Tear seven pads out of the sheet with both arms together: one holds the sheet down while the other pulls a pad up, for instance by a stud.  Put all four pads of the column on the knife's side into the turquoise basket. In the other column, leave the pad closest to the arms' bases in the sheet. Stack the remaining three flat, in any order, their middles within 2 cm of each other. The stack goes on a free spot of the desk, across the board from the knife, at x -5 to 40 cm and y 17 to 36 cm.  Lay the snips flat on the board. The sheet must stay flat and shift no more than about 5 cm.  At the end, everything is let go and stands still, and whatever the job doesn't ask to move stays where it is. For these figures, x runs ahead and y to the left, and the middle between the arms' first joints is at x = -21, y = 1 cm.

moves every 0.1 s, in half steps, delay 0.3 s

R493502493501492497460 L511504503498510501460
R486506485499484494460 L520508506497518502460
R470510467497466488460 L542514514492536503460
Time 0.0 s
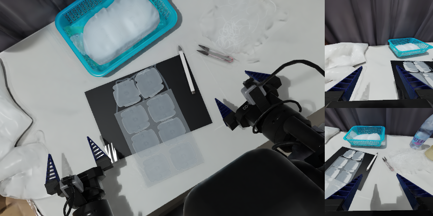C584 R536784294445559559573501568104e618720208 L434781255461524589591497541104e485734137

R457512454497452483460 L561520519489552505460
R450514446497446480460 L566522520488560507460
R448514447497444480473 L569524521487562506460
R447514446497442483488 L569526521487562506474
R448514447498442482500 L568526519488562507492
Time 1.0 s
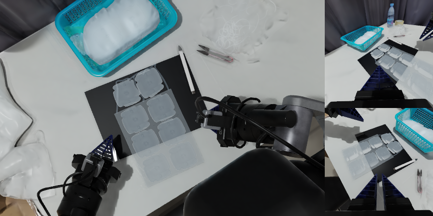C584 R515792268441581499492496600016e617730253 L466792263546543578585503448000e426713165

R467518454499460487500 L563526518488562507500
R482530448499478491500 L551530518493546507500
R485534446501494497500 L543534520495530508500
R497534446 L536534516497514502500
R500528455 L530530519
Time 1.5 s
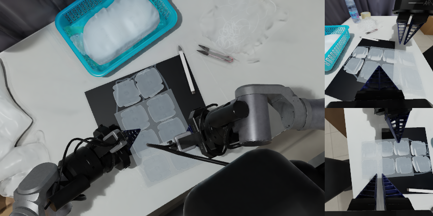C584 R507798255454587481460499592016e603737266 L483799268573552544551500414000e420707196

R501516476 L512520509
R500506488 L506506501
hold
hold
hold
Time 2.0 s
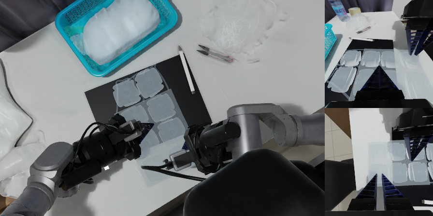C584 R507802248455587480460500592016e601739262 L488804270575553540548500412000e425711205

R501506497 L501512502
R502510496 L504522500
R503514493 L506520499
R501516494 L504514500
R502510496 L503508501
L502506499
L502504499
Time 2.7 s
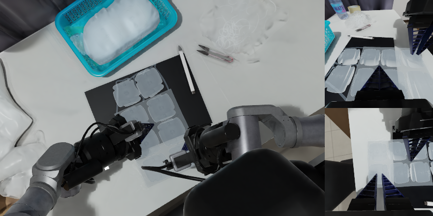C584 R507805248454587480460500592016e601740261 L488808270574553541548500412000e426713205

Le502508492
Le500506493
hold
hold
hold
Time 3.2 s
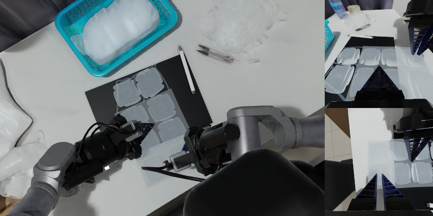C584 R507805247455587480460500592016e601740261 L488808270575552541548500412000e427715205

hold
hold
R501512502
R501524502
R503522501
R502512499
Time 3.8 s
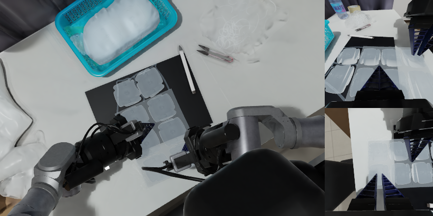C584 R507806248454587480460500592016e601740261 L488808270575552541548500412000e427715204

R499504498498500501485
R499502498498500501485
R502502499500500500495
R503500501
R502492499
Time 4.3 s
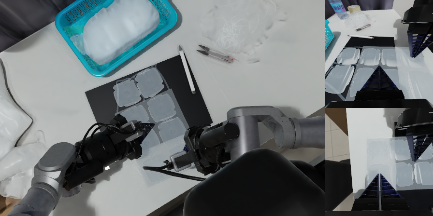C584 R507808248454586480460500591005e602740260 L488808270575552541548500412000e427715204

R502486499
R501474502
R501466502
R496476505
R496490505
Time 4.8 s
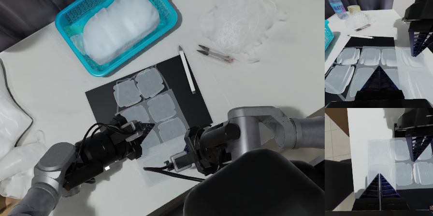C584 R508806247455587479459500591005e602739260 L488808270575552541548500412000e427715204

R498498504
hold
hold
R499498503
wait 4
R500488514
R496476528
R482462565500506500496
R471456593500510500496
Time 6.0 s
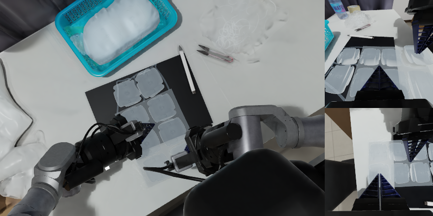C584 R507802249454587480460500591005e600739264 L488808270575552541548500412000e427715204

R456464619503516501496
R451474622503520501496
R447476620501520502496
R446476618500520500496
R447478620500520500496
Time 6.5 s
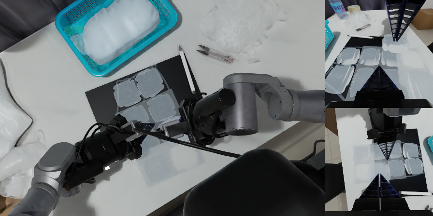C584 R500794271453587485469500595005e594737273 L488808270575552541548500412000e427715204

R446478618501520502496
R449482619500522500496
R449484619500522500496
R450490620500522500496
R452496619500522500496
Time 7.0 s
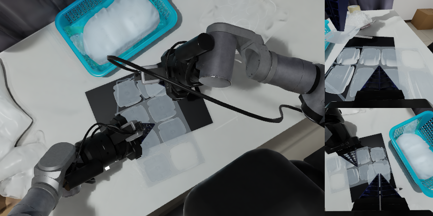C584 R486788305451587495489500599005e577732285 L488808270575552541548500412000e427715204

R451498618498522501496
R452500617498520501496
R465524588500514500496
R476546557500510500496
R491556527
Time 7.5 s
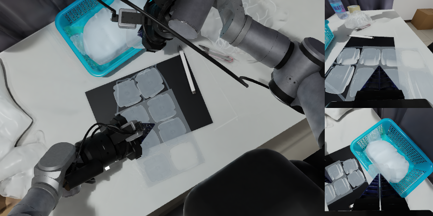C584 R475787333450587503506500600005e562725292 L488808270575552541548500412000e427715204

R494546513
R497526502497500499514
R496508498498500501511
R497500499501500502508
hold
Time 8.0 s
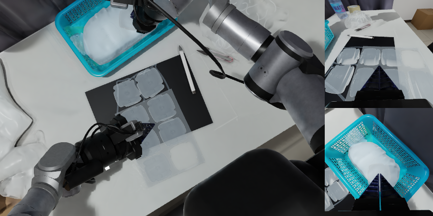C584 R472797341451587505511500599007e550719293 L488808270575552541548500412000e427715204

R502504499
hold
hold
hold
hold
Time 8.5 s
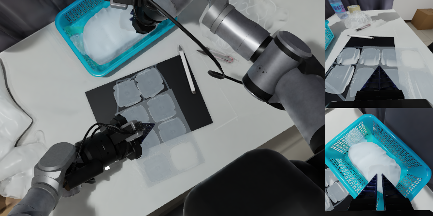C584 R471797341450586505511500599015e551720293 L488808270575552541548500412000e427715204

R502480492
R507462484
R522456444500490500500
R535460405500482500500
R545480378502474499500
R545496371502470499500
R550516368500470500500
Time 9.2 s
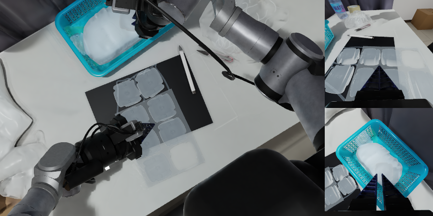C584 R476789331450587502505501600015e560725291 L488808270575552541548500412000e427715204

R552522371498472501500
R556532371500470500500
R555534372500470500500
R555538372499472498500
R554536375499472498500
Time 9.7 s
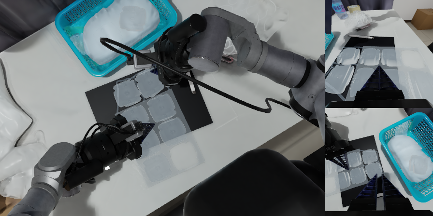C584 R488792298451587490479499598015e580735282 L488808270575552541548500412000e427715204

R541536395498480501500
R527536415498488501500
R515534437
R508528448
R503514470
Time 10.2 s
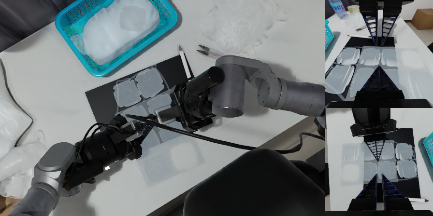C584 R499802269454587480460500592015e592739271 L488808270575552541548500412000e427715204

R502504487
hold
hold
R498512497
R498526497
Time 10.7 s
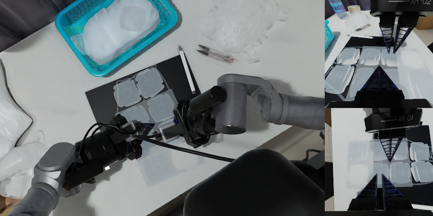C584 R500805265454587480459500591015e594740267 L488808270575552541548500412000e427715204

R502524496
R502514499
R499506498500500500485
R501502497500500500485
R502502499499500498494
R500500500
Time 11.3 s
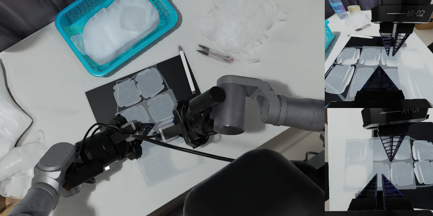C584 R500808264454586480460500591007e594741266 L488808270575552541548500412000e427715204

R500492500
R500486500
R502474499
R500466500
R499478506
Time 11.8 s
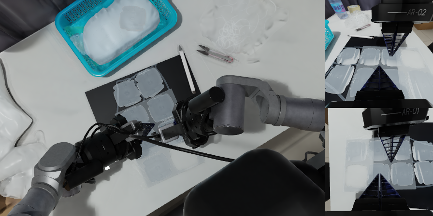C584 R500807264454587480460500591005e593741266 L488808270575552541548500412000e427715204

R500492504
hold
hold
hold
hold
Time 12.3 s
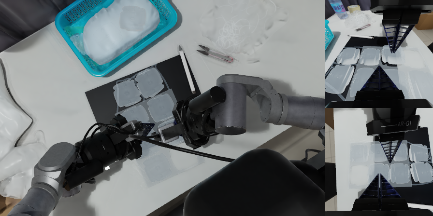C584 R500803264454587479460500591005e592740268 L488808270575552541548500412000e427715204

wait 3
R495486515
R490472530
R463456570503510501496
R443448594503520501496
R424450608502528503496
R419458609501532502496
R418466610500532500496
R417470613500532500496
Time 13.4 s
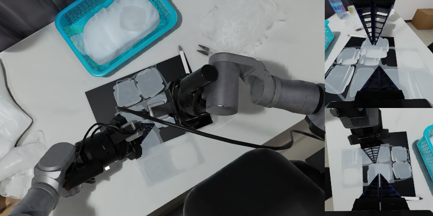C584 R490793282452587486472500596005e583738276 L488808270575552541548500412000e427715204

R421482615500530500496
R421490615501524502496
R422498614500522500496
R425500615500524500496
R444524584502518499496
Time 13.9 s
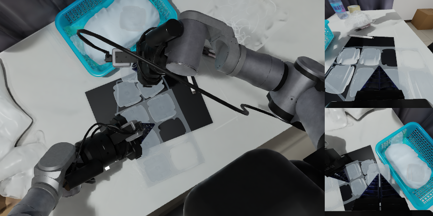C584 R468787313450586500500500600005e559730285 L488808270575552541548500412000e427715204

R464552555501510497496
R483562525e452464502
R492550514e465472500
R503530508501498497514
R501510497500500500511
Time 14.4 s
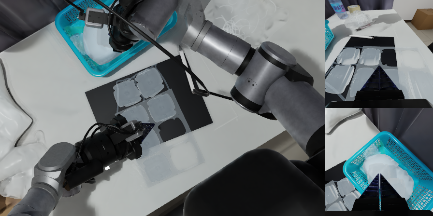C584 R456794329450586505511501599005e543721288 L488808270575552541548500412000e427715204

R496500498501500502508
hold
hold
hold
hold
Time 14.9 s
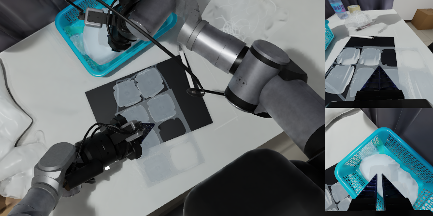C584 R456798330450586505511500599015e540718288 L488808270575552541548500412000e427715204

hold
R504482495
R507464489
R527450460500490500500
R548446430500480500500
R565470408501470502500
R570492393501464502500
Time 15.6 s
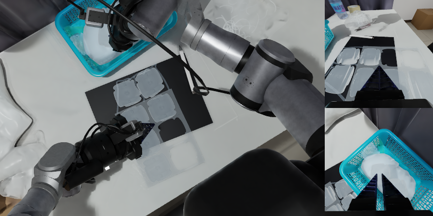C584 R461791325451587503507500600015e549723288 L488808270575552541548500412000e427715204

R581518391500462500500
R578528395500462500500e590526482
R581546403499464498500
R577554408498462501500
R560552423498474501500
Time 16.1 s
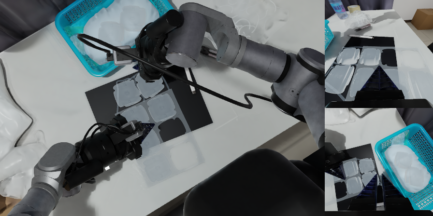C584 R480792299452587488475499597015e571732285 L488808270575552541548500412000e427715204

R543546436499488498500
R525536449
R517530459
R507514477
R501504490
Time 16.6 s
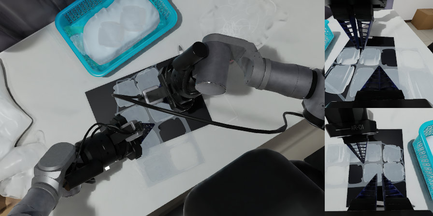C584 R492803284454587480460500591015e583736280 L488808270575552541548500412000e427715204

hold
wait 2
R498510497
R498524497
R501522497
R502512499
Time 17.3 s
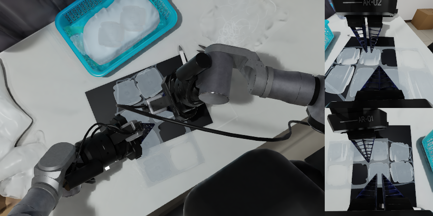C584 R492806281454587480460500592015e585737278 L488808270575552541548500412000e427715204

R500504500500500500485
R501504497500500500485
R502502499500500500495
R502500499
R502492499
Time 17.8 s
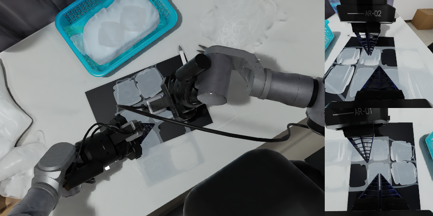C584 R492808281454587480460500592005e585738277 L488808270575552541548500412000e427715204

R502484499
R502474499
R500468500
R499476506
R499490506
R500498504
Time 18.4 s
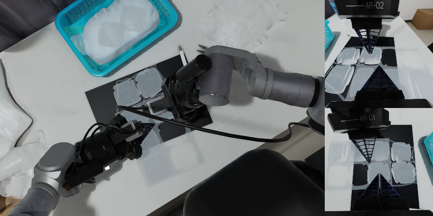C584 R493804280454587480460500592005e585737277 L488808270575552541548500412000e427715204

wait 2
R499486517
R498472532
R484452569500514500496
R472438595500528500496
R457438613503542501496
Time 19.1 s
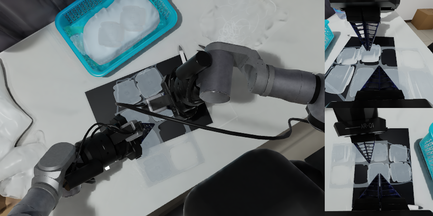C584 R492799285454587480462501592005e583735281 L488808270575552541548500412000e427715204

R451448615503550501496
R451466618501538502496
R452482624500526500496
R455492629500524500496
R453496626500522500496
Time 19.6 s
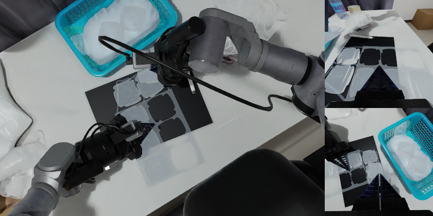C584 R483788310450587496492500600005e574730288 L488808270575552541548500412000e427715204

R464516602500518500496
R471532579500514500496
R487546543497508499496
R492542521
R499528506499500498514
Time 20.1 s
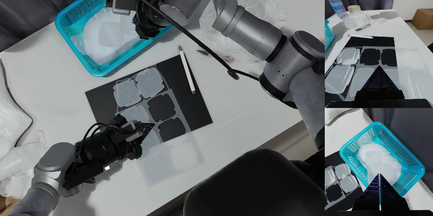C584 R472791340450587506510499600005e556721294 L488808270575552541548500412000e427715204

R498508501500500500511
R497498499501500502508
hold
hold
hold
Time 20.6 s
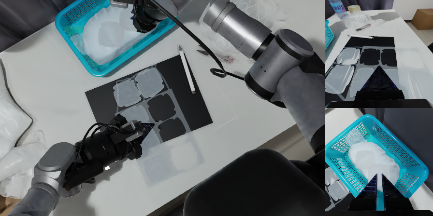C584 R471795341450587505511500599015e551719294 L488808270575552541548500412000e427715204

hold
R503484493
R505468485
R515462444500486500500
R528466408500476500500
R533484383500466500500
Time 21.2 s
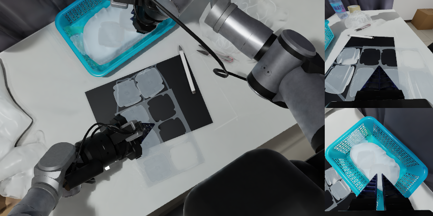C584 R472792340450587506511500599015e555721293 L488808270575552541548500412000e427715204

R533494374501460502500
R535530382500452500500
R536560398500446500500
R529572421499462498500
R520566438499476498500
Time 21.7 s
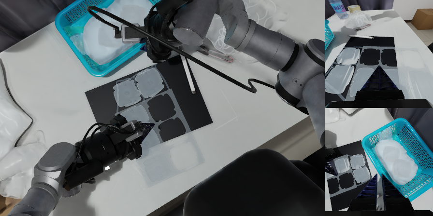C584 R480790313451586490479499598015e569728290 L488808270575552541548500412000e427715204

R510550451498486501500
R507536458
R501518476
R497504488
R495498496
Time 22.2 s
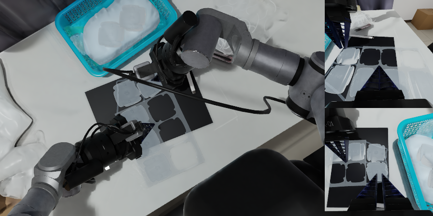C584 R486804299454587480460500592015e574733285 L488808270575552541548500412000e427715204

R495498496
R496498498
R498498497
R498500497
hold
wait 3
